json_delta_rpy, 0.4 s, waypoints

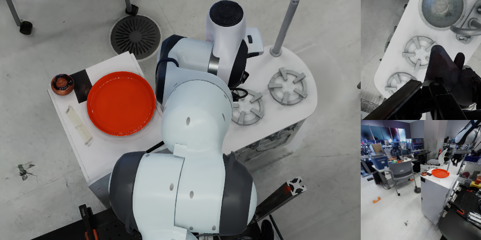R 535 -323 45, 0 -6 -100, 82 56 -4, 29. Camera 64 -32 1308, 30 -11 -95, -34 -94 0

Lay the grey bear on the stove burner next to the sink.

{"arm": {"position": {"x": 7.8, "y": -33.4, "z": -69.0}, "rotation": {"roll": -2.2, "pitch": -3.4, "yaw": 1.3}, "grip": 0.00}}
